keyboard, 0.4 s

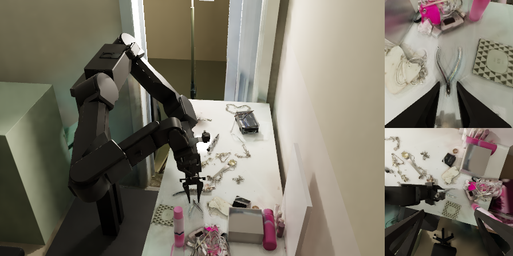R -8 825 976, 33 94 6, 16 0 -99, 99. L 7 1049 1018, 8 75 -65, -99 -1 -12, 32. Camera 1062, 0 56 83, 100 0 0

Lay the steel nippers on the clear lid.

L> d1 r2 s1 x32
